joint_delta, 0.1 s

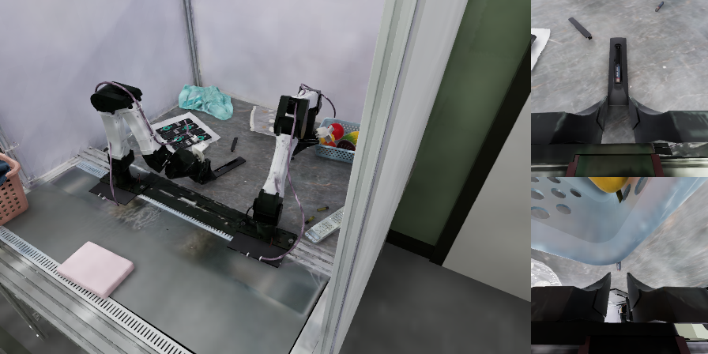R joints 5 137 121 -76 -5 60, 434 -228 47, -5 7 -100, -82 -57 0, 30. L joints -80 96 23 34 -53 -32, 177 28 20, 87 -32 -38, -35 -94 -1, 44. Camera -712 -644 902, 70 33 -64, 43 -90 0

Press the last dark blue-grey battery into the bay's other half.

R500502480524500500501 L500500500500500500456
